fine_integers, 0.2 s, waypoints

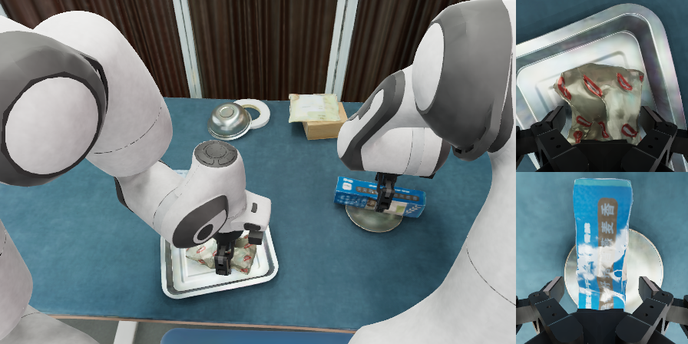R 465 -288 49, 0 0 -100, -99 17 0, 85. L 314 54 16, 0 0 -100, -99 10 0, 85. Camera -113 -39 819, 63 4 -77, 4 -100 -2
46453,-28751,4859,-20271,23947,-30,8497,31426,5384,1603,21022,-23301,-30,8499

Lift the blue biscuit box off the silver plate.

46335,-28638,4858,-20257,24106,-16,8498,31408,5783,1603,20991,-23327,-50,8500
